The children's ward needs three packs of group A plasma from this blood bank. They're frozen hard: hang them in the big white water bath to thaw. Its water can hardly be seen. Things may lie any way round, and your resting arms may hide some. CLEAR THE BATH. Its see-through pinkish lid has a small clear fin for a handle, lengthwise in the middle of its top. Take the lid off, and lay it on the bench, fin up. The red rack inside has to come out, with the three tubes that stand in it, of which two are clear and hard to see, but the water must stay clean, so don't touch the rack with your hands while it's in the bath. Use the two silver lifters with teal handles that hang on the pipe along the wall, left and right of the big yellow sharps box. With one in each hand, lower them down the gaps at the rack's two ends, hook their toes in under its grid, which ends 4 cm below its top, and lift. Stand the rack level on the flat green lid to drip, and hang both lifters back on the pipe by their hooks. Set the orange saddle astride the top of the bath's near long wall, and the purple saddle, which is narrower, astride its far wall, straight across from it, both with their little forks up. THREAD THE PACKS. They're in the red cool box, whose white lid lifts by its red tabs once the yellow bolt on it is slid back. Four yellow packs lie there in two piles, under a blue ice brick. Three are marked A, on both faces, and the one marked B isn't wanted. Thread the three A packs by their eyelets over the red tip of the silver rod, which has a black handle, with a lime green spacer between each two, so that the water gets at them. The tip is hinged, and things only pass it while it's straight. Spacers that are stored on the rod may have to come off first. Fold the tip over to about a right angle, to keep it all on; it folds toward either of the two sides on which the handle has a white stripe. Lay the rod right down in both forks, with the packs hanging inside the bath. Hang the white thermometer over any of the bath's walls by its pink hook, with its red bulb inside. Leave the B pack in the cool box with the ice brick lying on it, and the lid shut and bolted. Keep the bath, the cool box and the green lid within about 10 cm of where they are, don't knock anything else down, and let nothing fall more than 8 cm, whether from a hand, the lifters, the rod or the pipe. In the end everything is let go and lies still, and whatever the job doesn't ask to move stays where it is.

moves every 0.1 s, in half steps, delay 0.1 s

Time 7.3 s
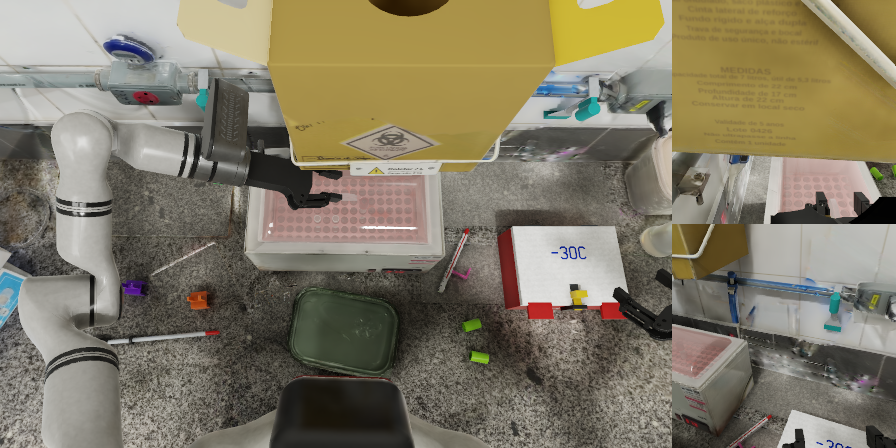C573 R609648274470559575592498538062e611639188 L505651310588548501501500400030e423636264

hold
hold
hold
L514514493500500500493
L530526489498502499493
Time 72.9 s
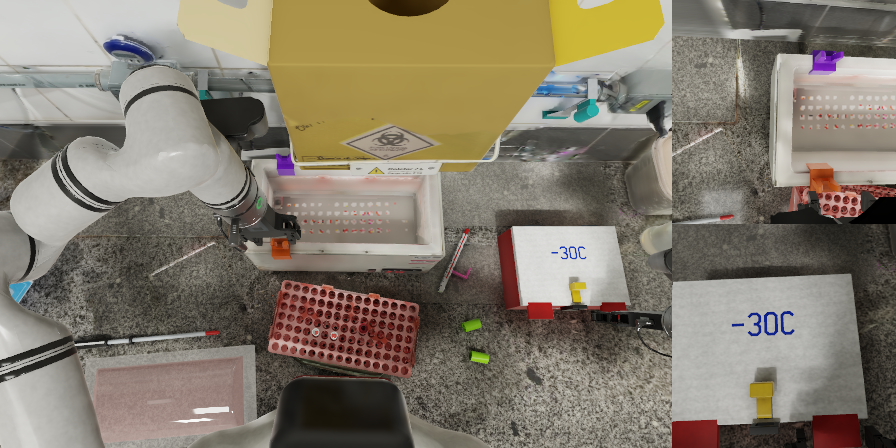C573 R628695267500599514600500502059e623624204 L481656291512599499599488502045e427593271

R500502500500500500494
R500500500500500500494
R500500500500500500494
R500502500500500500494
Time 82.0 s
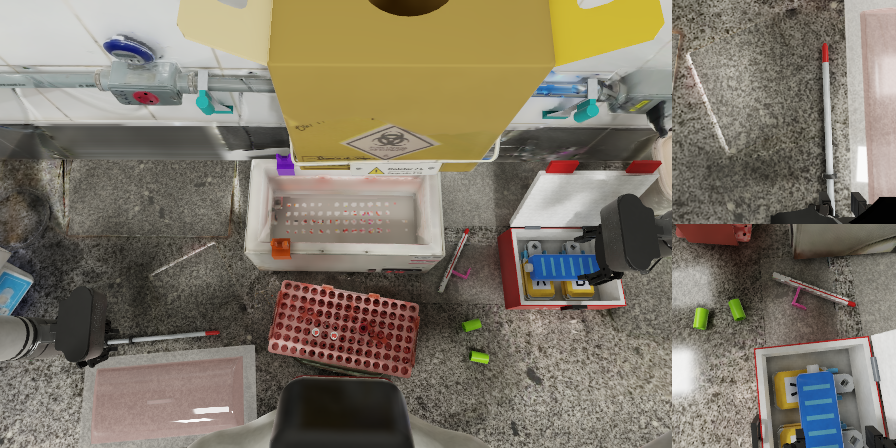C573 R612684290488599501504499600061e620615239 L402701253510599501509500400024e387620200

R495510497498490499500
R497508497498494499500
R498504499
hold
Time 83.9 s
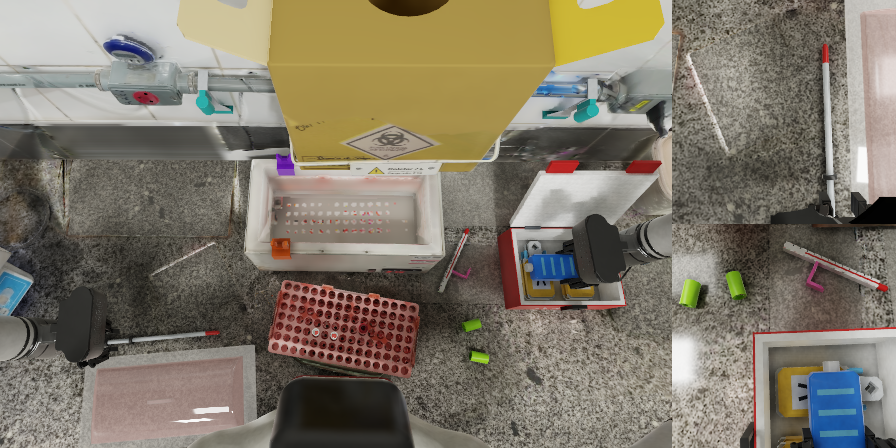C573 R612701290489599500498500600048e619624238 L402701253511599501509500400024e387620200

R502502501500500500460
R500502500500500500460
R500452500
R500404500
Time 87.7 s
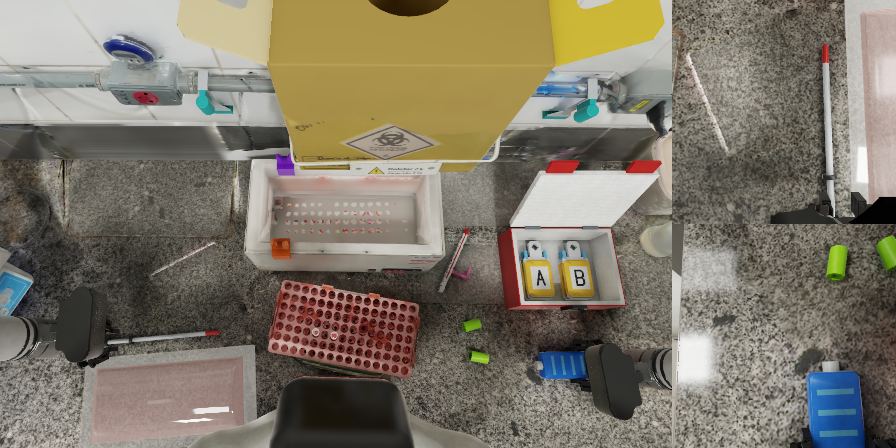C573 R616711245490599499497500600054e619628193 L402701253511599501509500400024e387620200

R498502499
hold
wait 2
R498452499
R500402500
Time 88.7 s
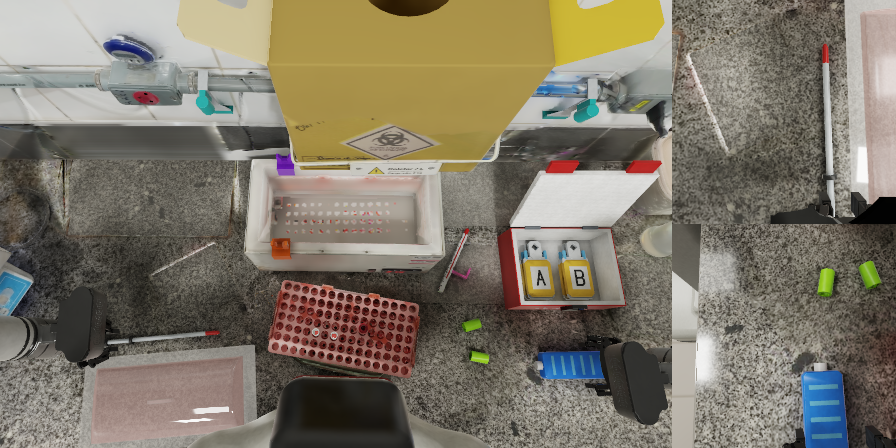C573 R616699246490599500497500600061e621621194 L402701253511599501509500400024e387620200

hold
L502530501500498500495
L502560501500498500495
L503542503
L503522505502500499493
L499520504502500501494
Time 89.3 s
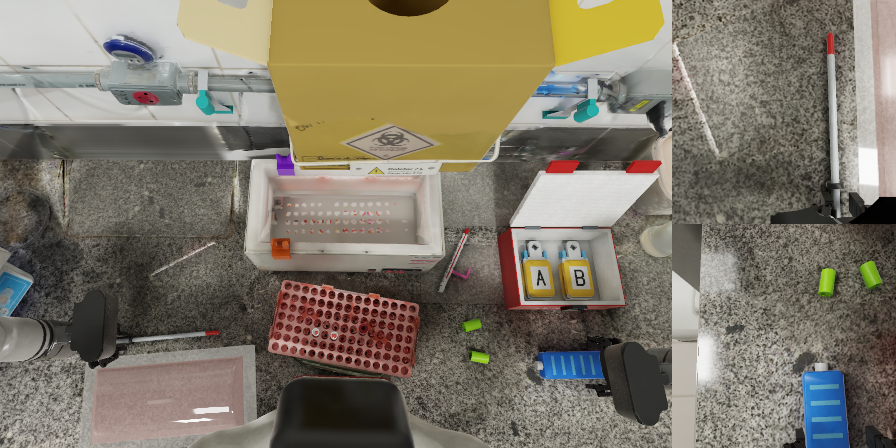C573 R616699245490599499497500600061e621621194 L402709253511599501510500401019e388625200

L499520498500500500492
L500514500500500500495
L500506500498498499487
L499502502500498500490
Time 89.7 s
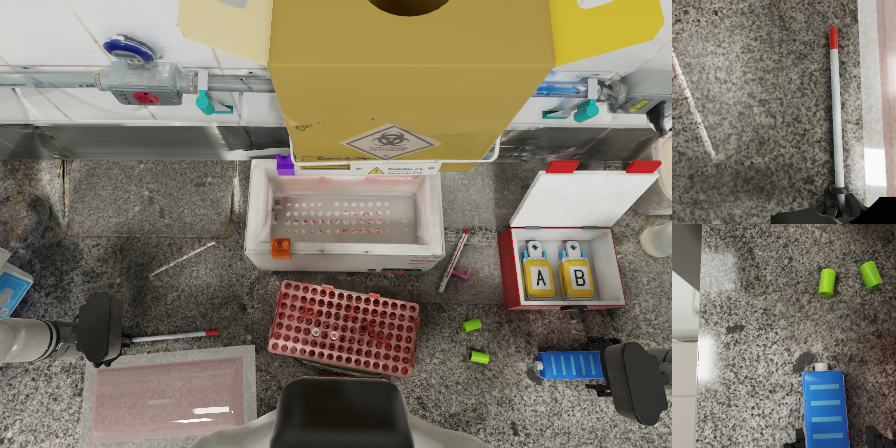C573 R616699245490599499497500600061e621621194 L402712253511599501510500401009e388626200

L500500500500500500493
L500500500500500500493
L500500500500500500493
R497496510500514500500 L502470501
R492490521502526501500 L506440502
R491488525502522501500 L504442499
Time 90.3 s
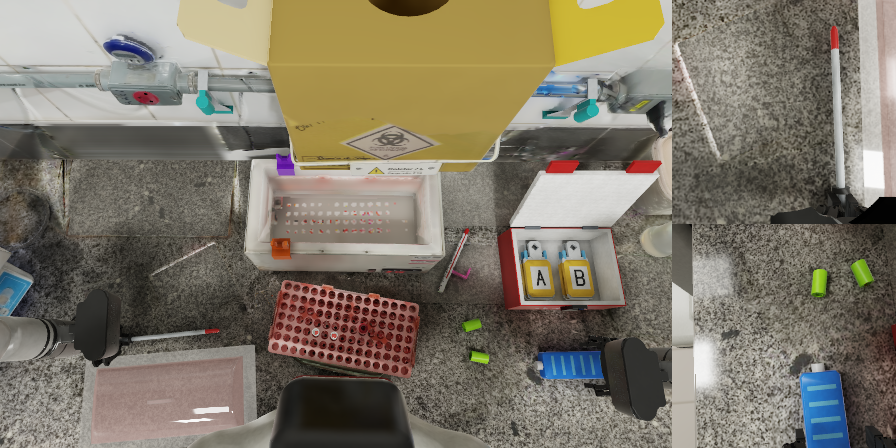C573 R615698246489599500506501600061e621621194 L403708254511599502511500401007e388625200

R492490521502520501500 L524454502498504499493
R492490523502522501500 L545458508499506496493
R491490525502522501500 L554456514502508494493
R491490525502522501496 L555458511499508496493
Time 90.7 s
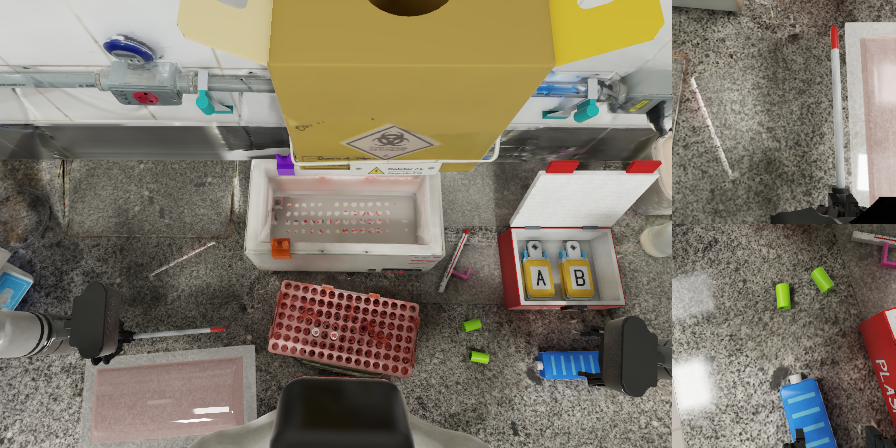C573 R614696250489599503524500597061e622621196 L410698255514599501509500400007e386620204

R492490523500522500500 L557460513499508496493
R492490523500520500500 L558462515501506496493
R493494517502512501500 L537476510
R494494515502514501500 L537474508501506498493e500500533
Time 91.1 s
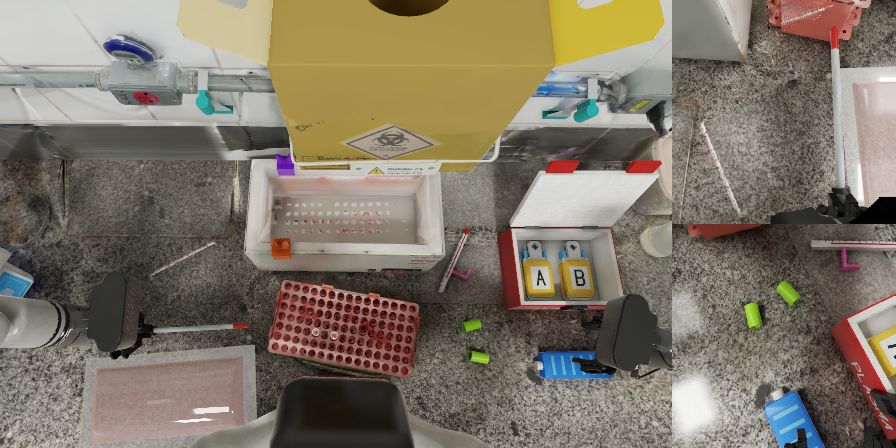C573 R612694255490599505539500592058e623621200 L422691257517599500506499400007e385618211

R492494521500522500500 L551466509499506496493e500498548
R491492525502522501500 L562462514502508494493
R495494517502512501500 L539476510501506498493
R495496517500512500500 L537476510501506498493
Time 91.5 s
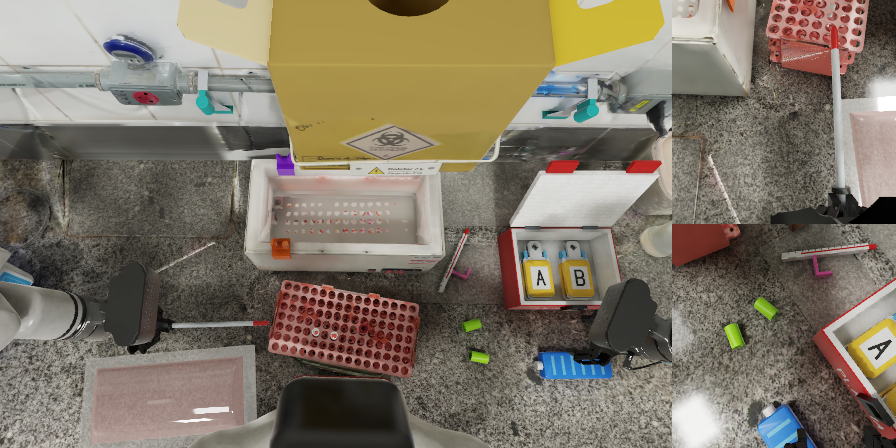C573 R611693258490599507552500585058e623621202 L432685259520598500502499400007e385617220

R492494521500520500500 L551466511499506496493
R494494523502522499500 L561462512500508494493
R496496515501514498500 L539474510501506498493
R495498517500514500500 L539474510501506498493
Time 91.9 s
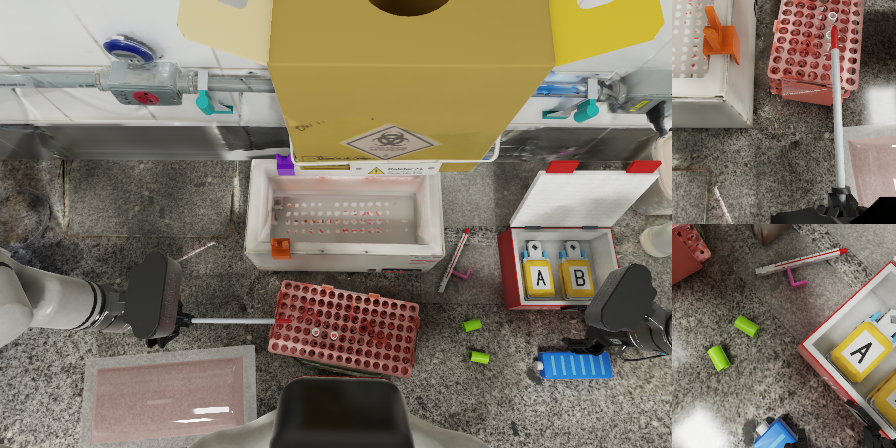C573 R610692261491599508564499577058e624621205 L442679261523597498499498400007e387614229

R493496525502520501500 L551466511501506496493
R491494533504522501500 L560462514502506494493
R494494531506512500500 L539474510
R492494537508512500500 L541474511501506496493
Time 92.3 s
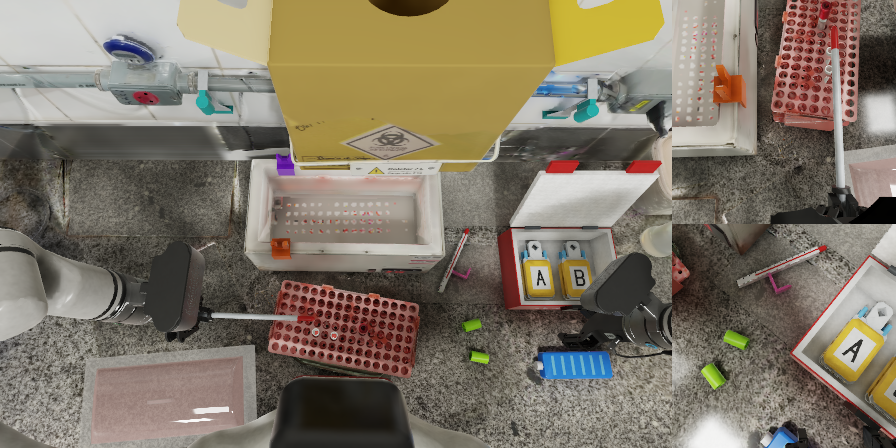C573 R609692262492600506574502567056e624622208 L452672263526597497496498400007e390610239

R490492547508520500500 L553468512499506496493
R490492553510522501500 L562462514502508494493
R490492553512512501500 L543472509501506496493
R489492557514512502500 L544474507501504496493
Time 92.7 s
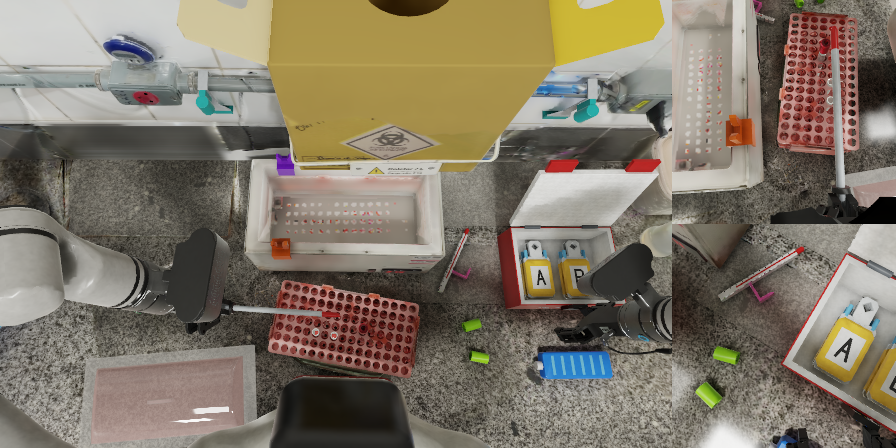C573 R608691264494600505583502556056e624622211 L462666266528596496492499400007e395607248

R487492559514520502500 L553468510499504496493
R486492560512522501500 L565462513500508494493
R486492552512512501500 L543474509501506496493
R486492554512512501500 L542474507501506496493
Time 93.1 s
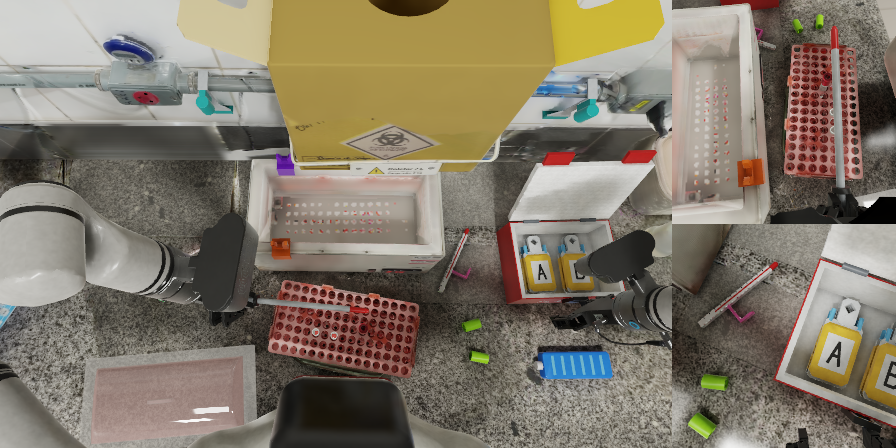C573 R607691268496600506590501543056e624622215 L472660268531595495489499401007e402603257

R485492558512518501500 L553468510499504496493
R484490562514520502500 L563462511500506494493
R486492552514512502500 L544474505501506496493e536496528
R487494550512512503500 L542474507501504496493e538496527
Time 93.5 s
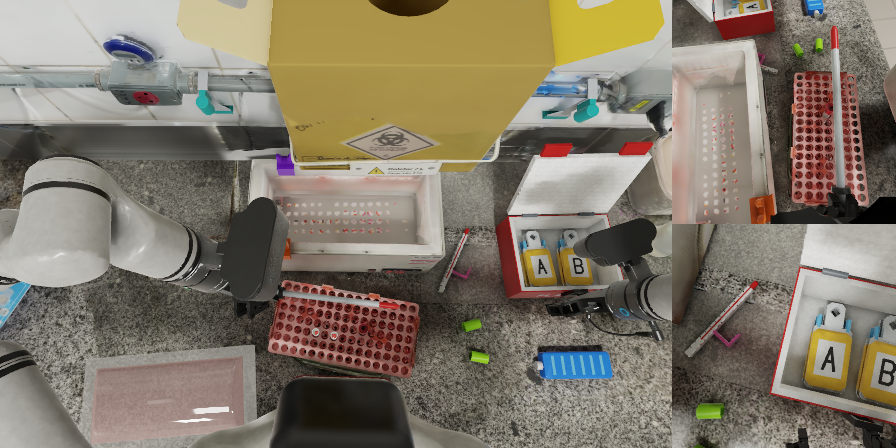C573 R606691272498600507595500530056e624623219 L482654270534594494486499401007e410600263

R483494556512520503500 L553468512499504496493
R483492564514520502500 L559464512500506494493
R485490556512512501500 L542476507501506496493
R487492548512510501500 L534482505
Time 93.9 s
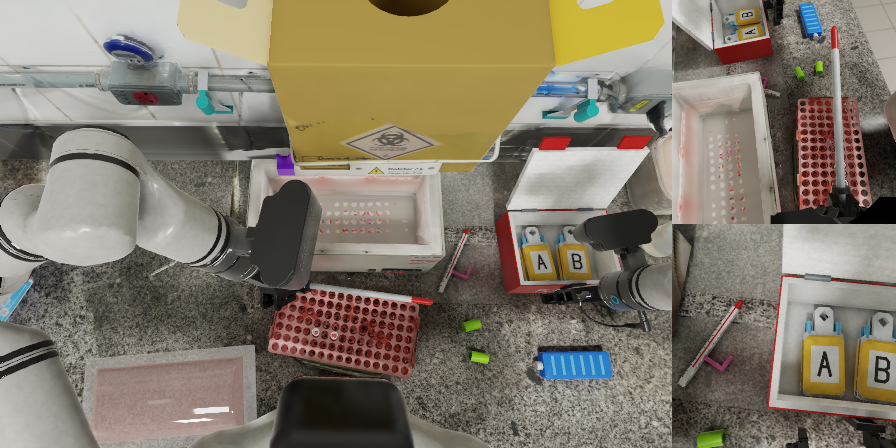C573 R605691275499600508599500516056e623624222 L492648272537593493483499401007e418598268

R487492548512510501500 L533480507501504498493
R486494546512508503500 L531480506
R487494542510506503500 L524486504501502498493
R486494544512506503500 L518490503
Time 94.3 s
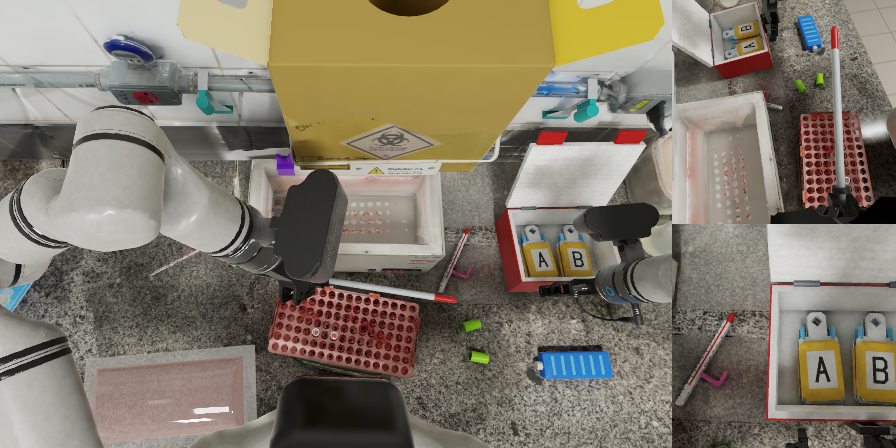C573 R604691277500600508600499508057e623624225 L499644273538592492481500402007e424595270

R486492546514504504500 L515492504
R486492546514502504500 L514492504501502498493
R488492546514502502500 L510494503
R488494546514502502500 L510494503
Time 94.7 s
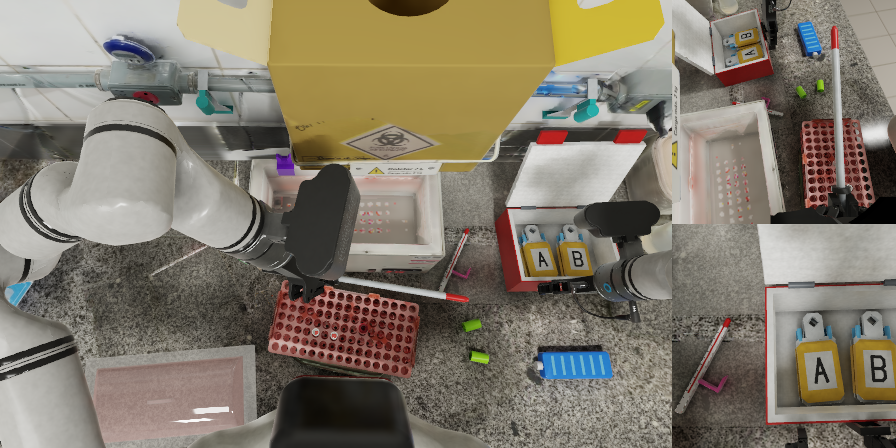C573 R604691278501600507600499504057e622624226 L502642274539592492480500402007e427594271

R486494546514500504500 L510494503
R486492546514500504500 L510494503
R485492548514502504500 L508496502
R486492544514500504500 L504498501
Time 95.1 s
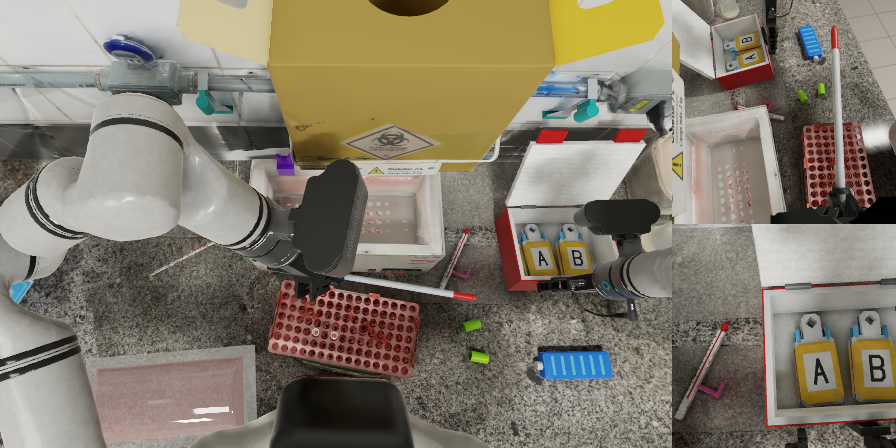C573 R604691279501600507600499501057e622624227 L504641274539592492480500402007e428594272

R486494544514498502500
R486494544514498502500
R487492542514496504500
R486492544514496504500
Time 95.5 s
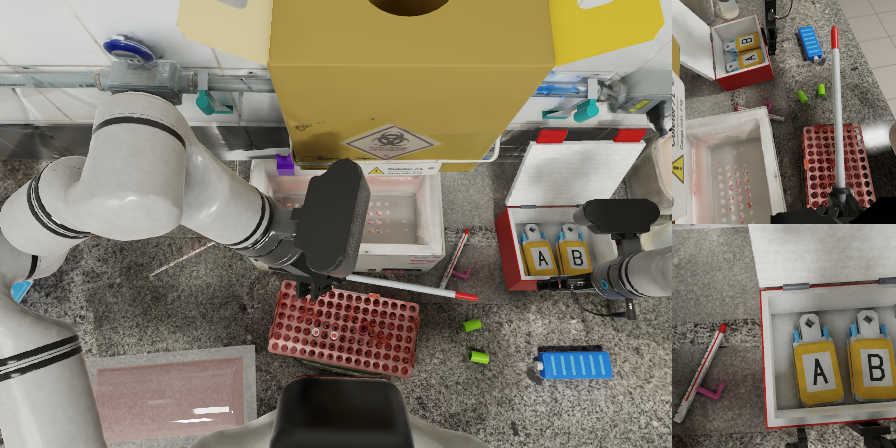C573 R604691279502600507600498501057e622624228 L504641274539592492480500402007e429593272

R486492544514498504500e496510507
R486492544514498504500
R487492542514498504500
R487492542514498504500
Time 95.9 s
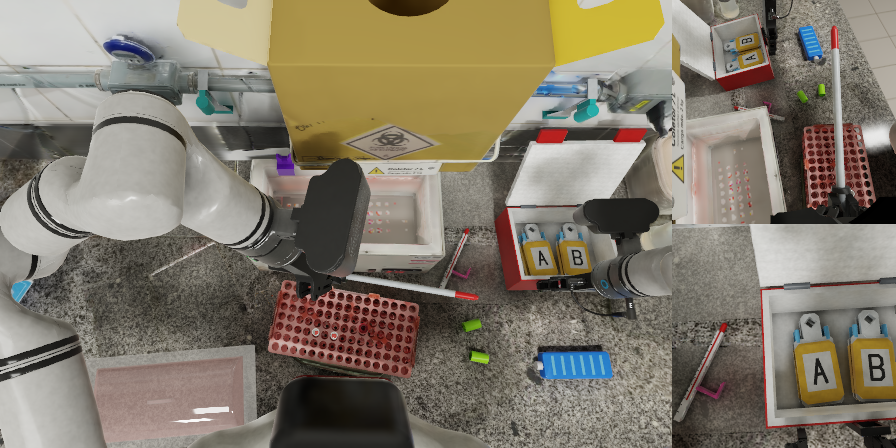C573 R604691279502600507600498501057e622625228 L504641274539592492480500402008e429593272

R487492542514498504500
R487492542514498504500
R487492542514498504500
R487492542514498504500
R500500500500500500500
hold
R503500495
R502496507
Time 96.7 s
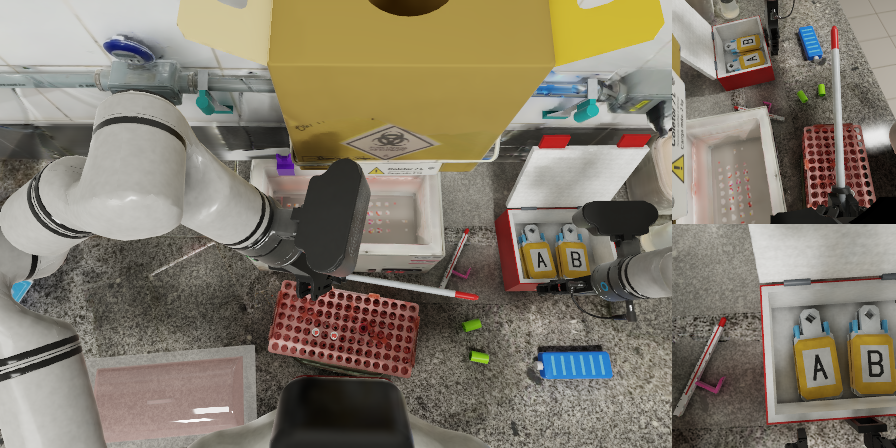C573 R604691277501600505600499501057e622625228 L504641274539592492480500402008e429593272

R501496513e500502500
R500496516
R498496516
R497496518
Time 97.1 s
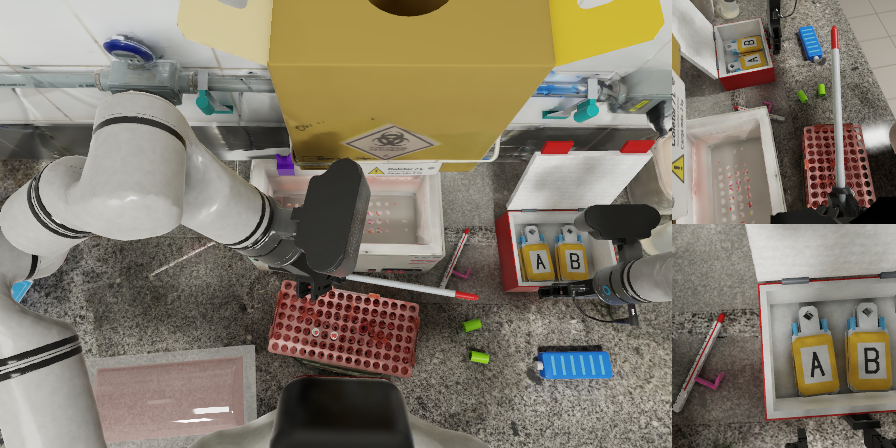C573 R604691276501600505600498501057e622625227 L504641274539592492480500402008e429593272

R497496518
R498474514
R499450510506498502500
R498462539512492501500
R496492547510488501500
R493502548510490503500e498494514
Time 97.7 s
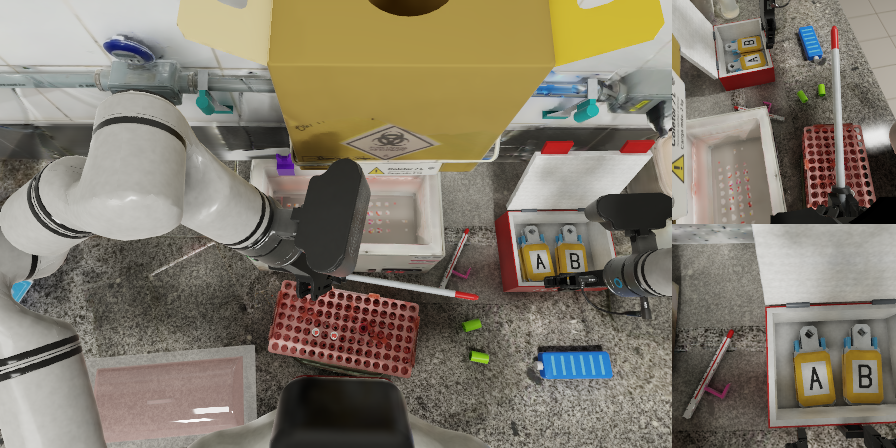C573 R604685282501599512600499504057e622622228 L504641274539592492480500402008e429593272

R495502534506492502500e499494510
R500506525
R499512520
R493512517
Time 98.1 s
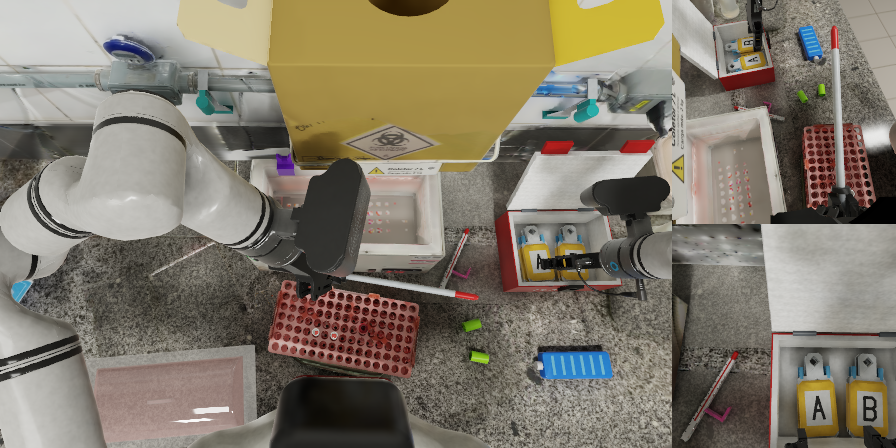C573 R604685289499599516600499509057e622622231 L504641274539592492480500402008e429593272

R494510513
R496510509
R498508508
R498508506
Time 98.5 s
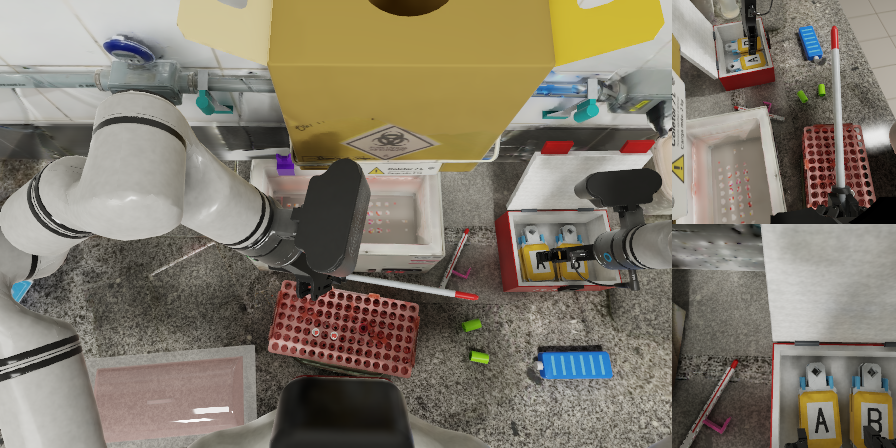C573 R603687293499599516600499509057e621622233 L504641274539592492480500402008e429593272

R497508505
R497508505
R497506505
R498506501
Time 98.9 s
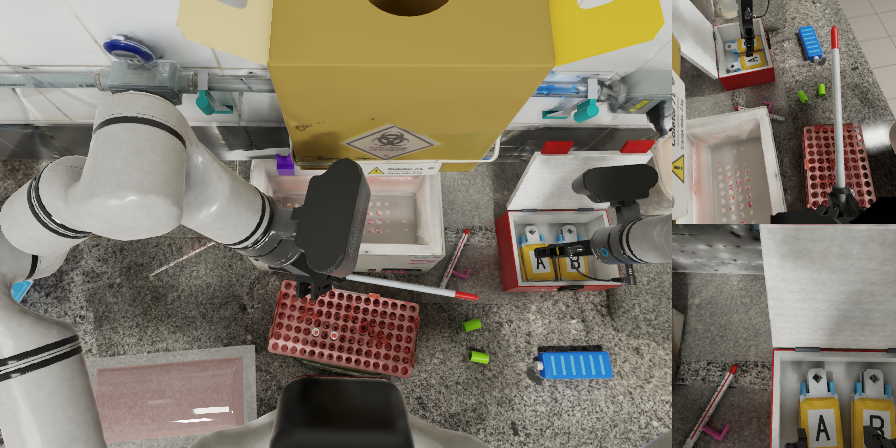C573 R603688294499599516600499509057e620623235 L504641274539592492480500402008e429593272

R499504498
R499504496
R499504496
R499504496
R499502496
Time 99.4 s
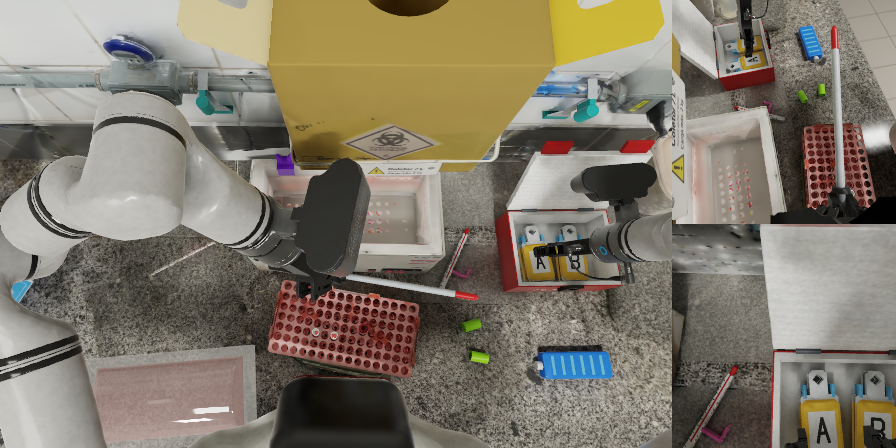C573 R603688295499599516600499509057e620623235 L504641274539592492480500402008e429593272

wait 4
R501530502499498502500
R503560505498498501500
R503562503
R499542504
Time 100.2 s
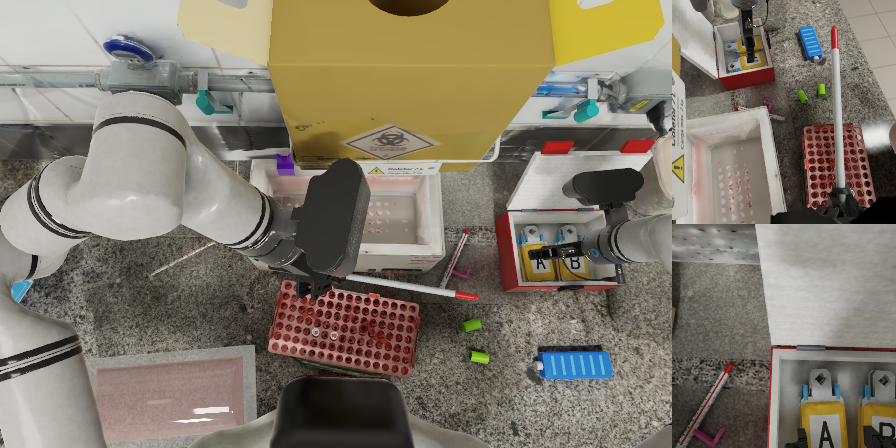C573 R603696295499599514599500510057e619627235 L504641274539592492480500402008e429593272

R496534501
R496530499
R496526499
R500518500
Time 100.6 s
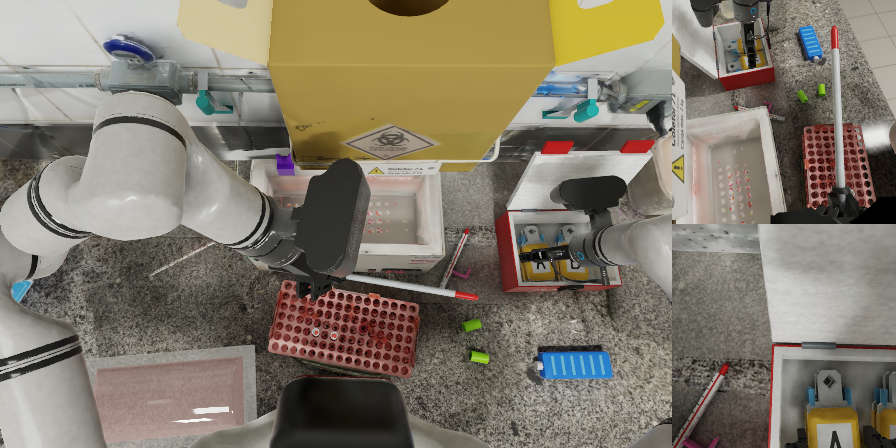C573 R602703295498599514599500510057e618630234 L504641274539592492480500402008e429593272

R500514500
R502506501500500500460
R502502501498500501460
R502500501500500500460
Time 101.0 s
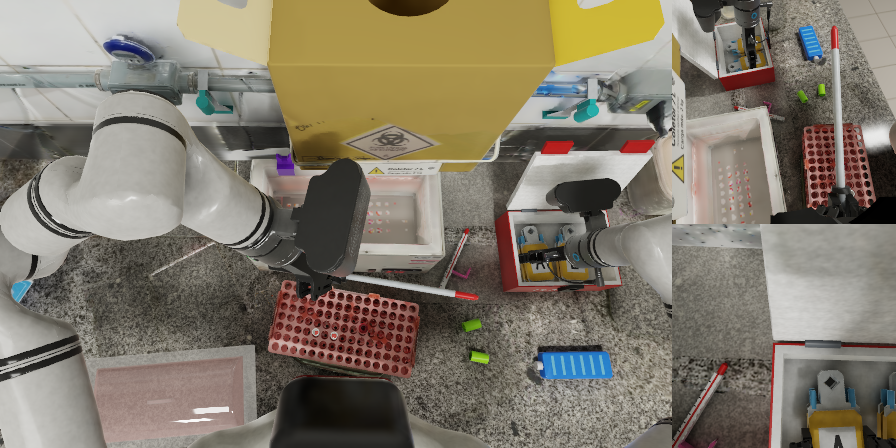C573 R602705295498599514599501510049e617632234 L504641274539592492480500402008e429593272

R502500501500500500460
R502502499500500500460
R501472502
R501444504
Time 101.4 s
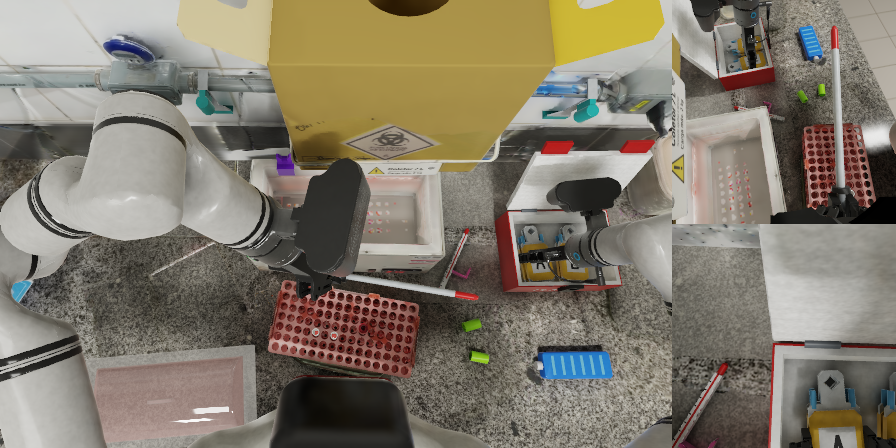C573 R602704295498599513599501510050e617631235 L504641274539592492480500402008e429593272

R499428510
R498430506504498501490
R486440498512488509490
R474450489519480515490
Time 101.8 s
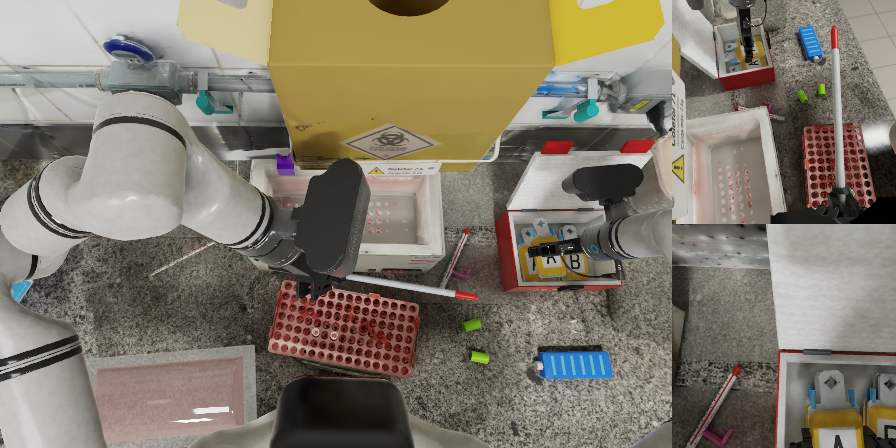C573 R600691296495599516599503513050e619625235 L504641274539592492480500402008e429593272

R471460476520480518490
R469462475522480518490
R469464475522478520490
R467462477521478522490
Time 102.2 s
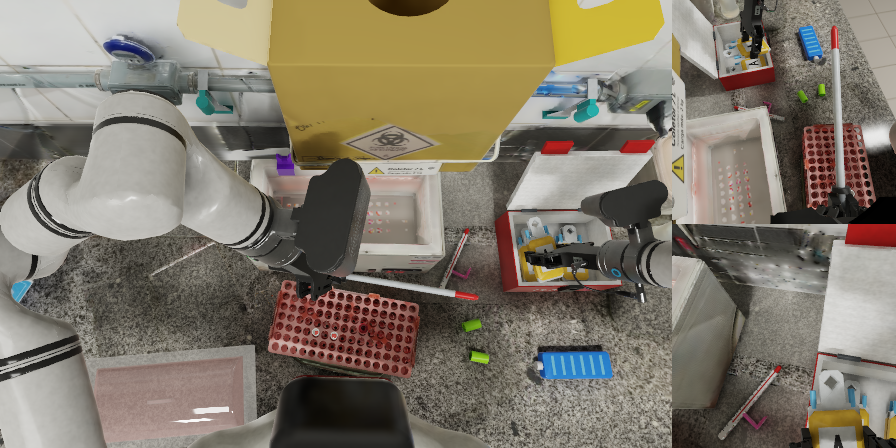C573 R593682292478593529594512531050e622626222 L504641274539592492480500402008e429593272

R465462474521480522490
R464462474522478520490
R464464472521478522490
R464462472521478522490e483536462
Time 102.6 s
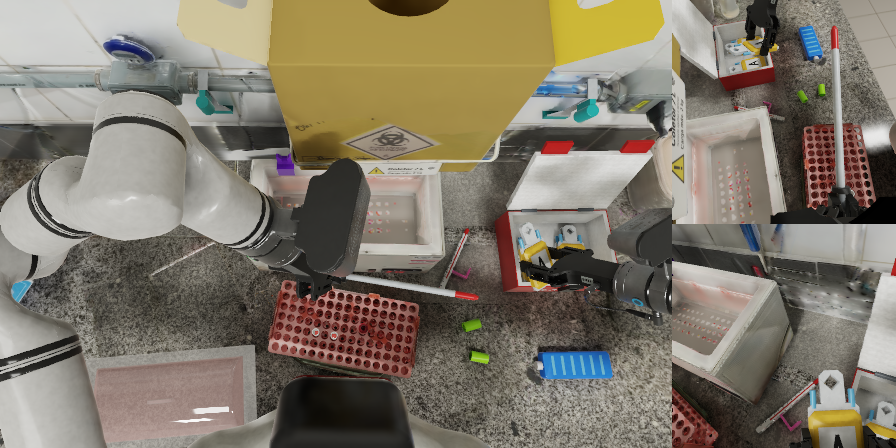C573 R586673287459583538585519550050e621631211 L504641274539592492480500402008e429593272

R466462472521480522490
R464462474523478523490
R464462472523478523490
R464460472521478522490
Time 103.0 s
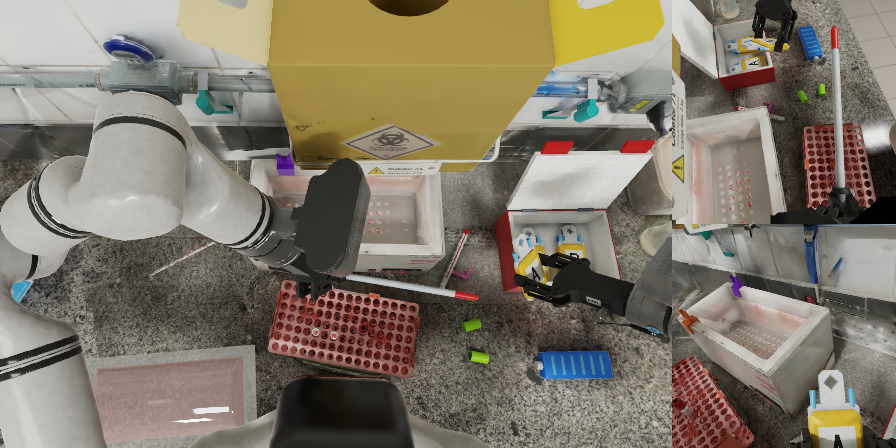C573 R578665282440568542571521567050e618637205 L504641274539592492480500402008e429593272

R464458472521478522490
R466458472521478522490
R466460470521476522490
R464458472523476523490
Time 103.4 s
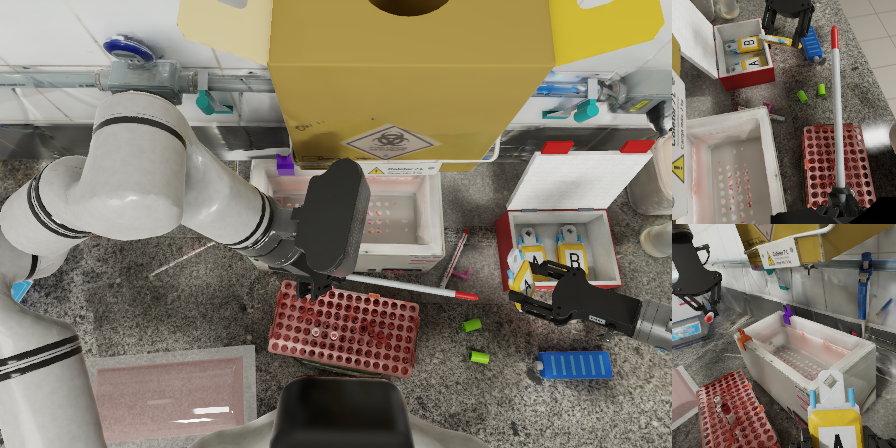C573 R571657275423551539555519582050e615642203 L504641274539592492480500402008e429593272

R464456474523476523490
R466456472523476523490
R466456472523478521490e494508500
R464458472523478521490e496504499
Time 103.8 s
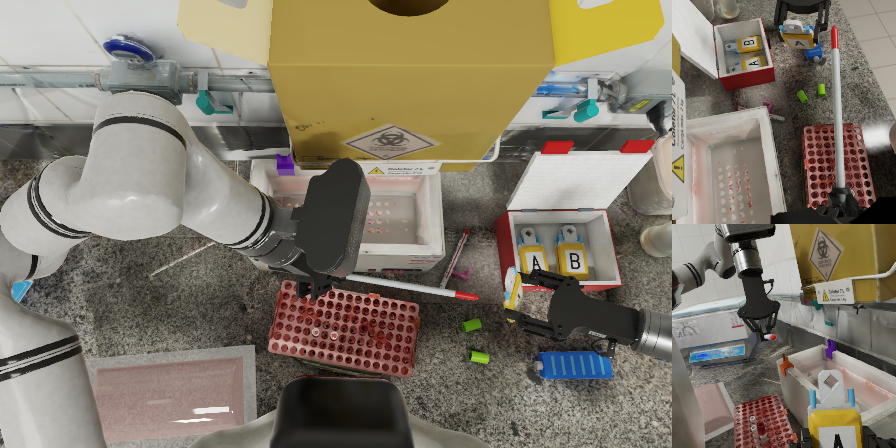C573 R563648269410532531536511593050e612646205 L504641274539592492480500402008e429593272

R468458471521478522490
R467458468521476522490
R480474482513484512490
R493492496505496503490e502496499
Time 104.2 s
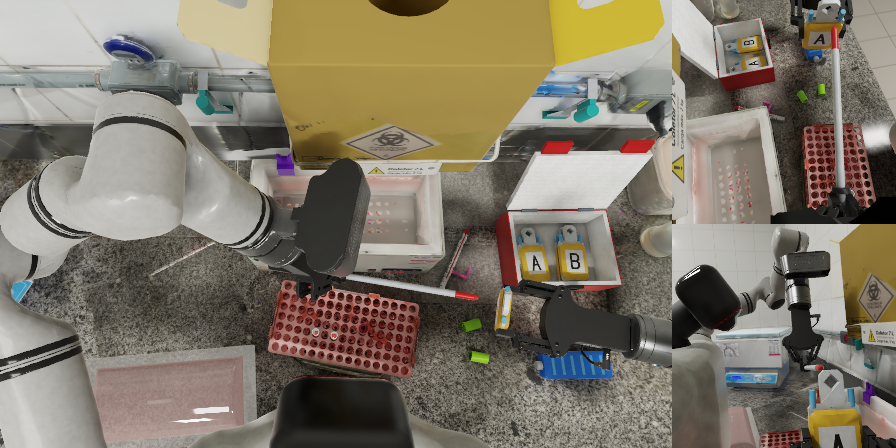C573 R557640263403514520520501598050e611648207 L504641274539592492480500402008e429593272

Re504492493
hold
hold
hold
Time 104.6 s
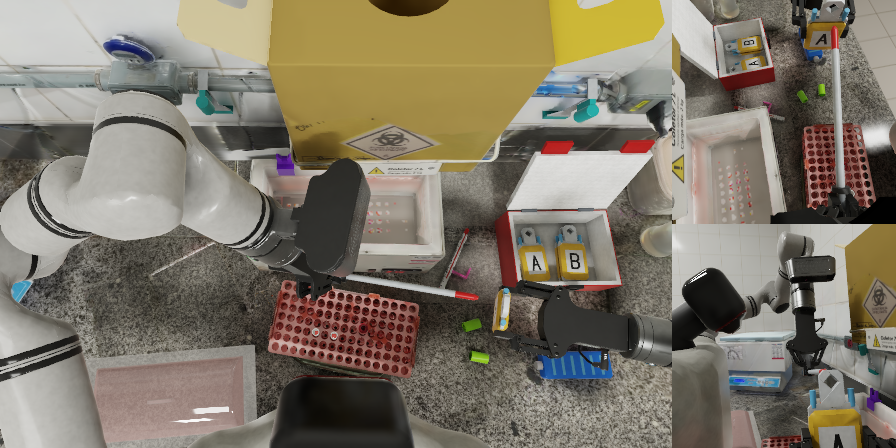C573 R556640263403513519519500598050e611649207 L504641274539592492480500402008e429593272

R480494505500500506490
R458490510503500513490
R456498509503500511490
R464506509
R458510510e486512490
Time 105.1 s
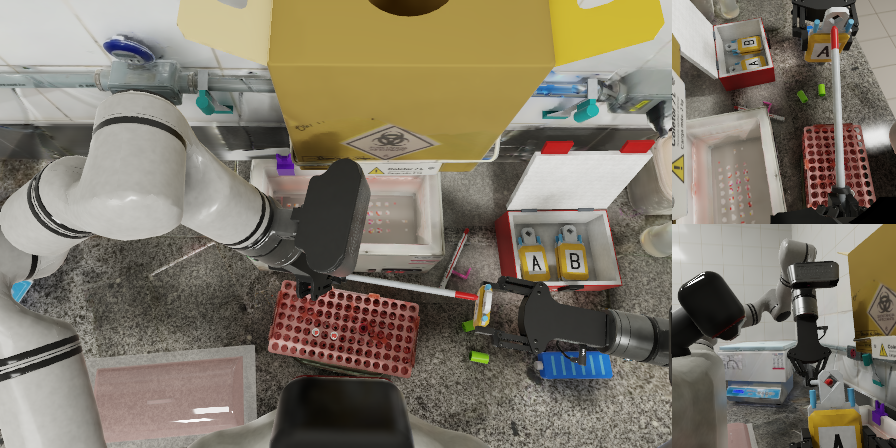C573 R549639265402507519519499598050e607652207 L504641274539592492480500402008e429593272

R449514511e482516491
R441518513
R434518514
R456510509
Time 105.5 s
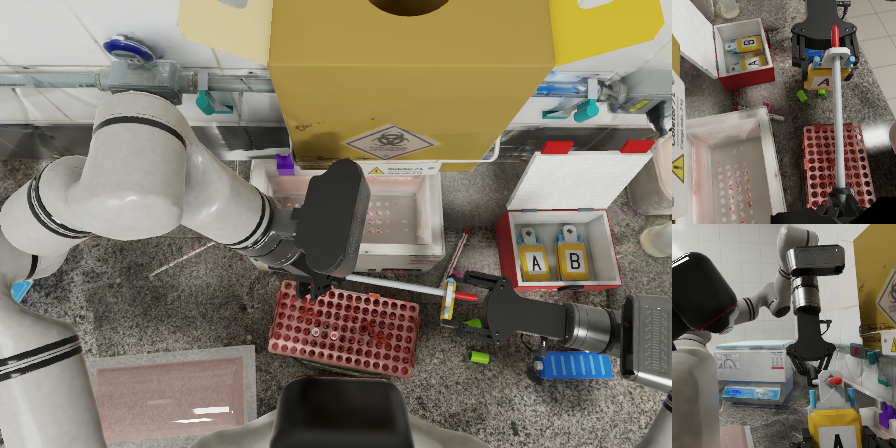C573 R538642267402508519519500598050e603656206 L504641274539592492480500402007e429593272

R456510509
R441514513
R456510509
R458510510
